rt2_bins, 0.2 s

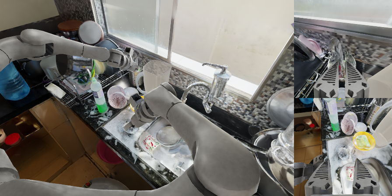R 456 -7 243, 9 46 -88, 98 -21 -1, 105. L 794 308 270, 69 28 -66, 37 -93 0, 24. Camera 116 -378 930, 54 46 -71, 65 -76 0

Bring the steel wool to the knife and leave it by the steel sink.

0 128 128 128 128 128 128 30 119 124 137 128 128 128 199
